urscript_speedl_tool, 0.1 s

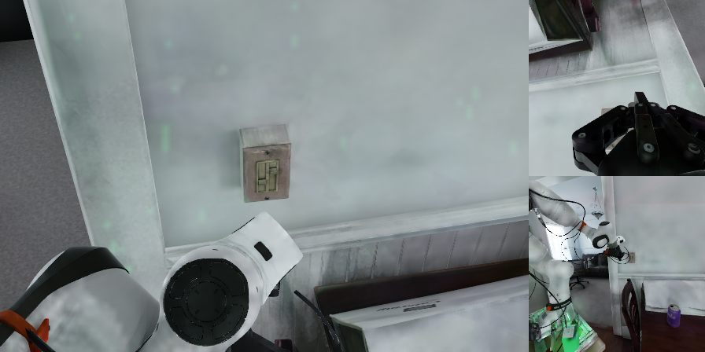R -45 735 545, 1 78 63, -100 -3 5, 0. Camera 1110, 0 71 71, 100 0 0

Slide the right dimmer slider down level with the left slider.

speedl(in_tool([-0.071, -0.054, 0.074, -0.17, -0.66, -0.11]), a=5)
rq_move(255)
